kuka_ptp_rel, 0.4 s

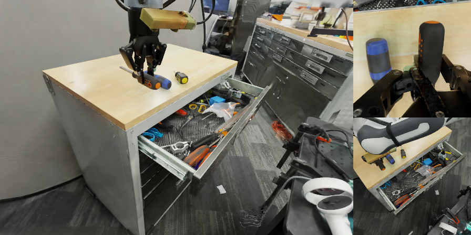R joints -7 41 41 -85 -28 116 43, 644 296 55, 0 2 -100, 7 100 2, 28. Camera 293 609 253, 48 -66 -58, -77 -63 7

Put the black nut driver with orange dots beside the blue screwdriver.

PTP_REL {A1 0.52, A2 2.13, A3 -0.39, A4 1.07, A5 -1.00, A6 0.84, A7 -1.87}
GRIP(0.2)
